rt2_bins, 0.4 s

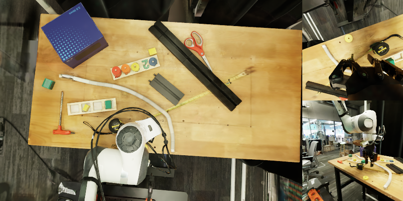R 476 -5 68, -2 -1 -100, 27 96 -1, 54. Camera 547 -51 1023, 6 1 -100, 12 -99 0

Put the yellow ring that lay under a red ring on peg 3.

0 105 117 123 127 128 151 89
